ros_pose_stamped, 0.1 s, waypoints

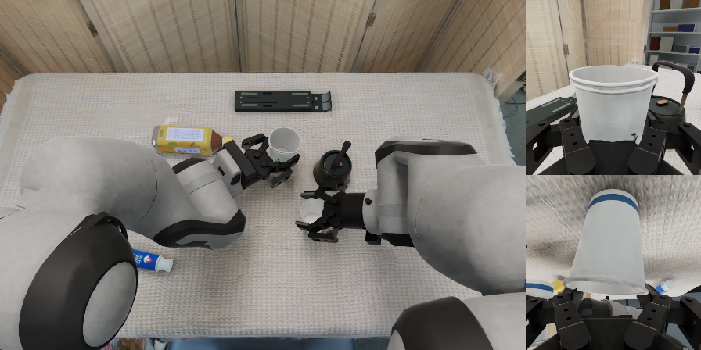R 432 -139 86, 25 77 -58, -95 32 1, 62. L 588 -115 92, 49 -86 -16, -87 -50 0, 58. Camera 197 -29 856, 39 -3 -92, -7 -100 0
right_pose: {position: {x: 0.4319, y: -0.1390, z: 0.0858}, orientation: {x: -0.515, y: 0.725, z: 0.271, w: 0.368}}
right_gripper: {position: 0.0616}
left_pose: {position: {x: 0.5882, y: -0.1150, z: 0.0916}, orientation: {x: 0.658, y: -0.381, z: 0.562, w: 0.326}}
left_gripper: {position: 0.0577}

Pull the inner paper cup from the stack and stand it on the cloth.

right_pose: {position: {x: 0.4403, y: -0.1374, z: 0.0852}, orientation: {x: -0.515, y: 0.715, z: 0.266, w: 0.390}}
right_gripper: {position: 0.0620}
left_pose: {position: {x: 0.5881, y: -0.1153, z: 0.0906}, orientation: {x: 0.657, y: -0.384, z: 0.561, w: 0.327}}
left_gripper: {position: 0.0580}
